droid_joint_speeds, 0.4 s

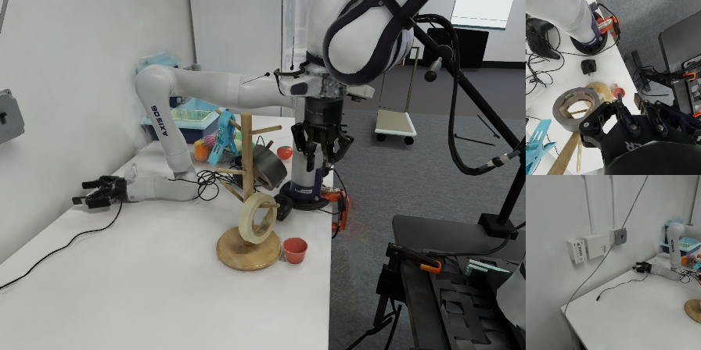R joints -11 -4 -16 -149 -3 146 -88, 394 -205 224, 1 -3 -100, -89 45 -2, 32. Camera 375 457 561, 18 -86 -48, -98 -21 0

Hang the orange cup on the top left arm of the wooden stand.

[0.00, 0.02, 0.24, -0.25, -0.78, 0.16, 0.60, 0.64]
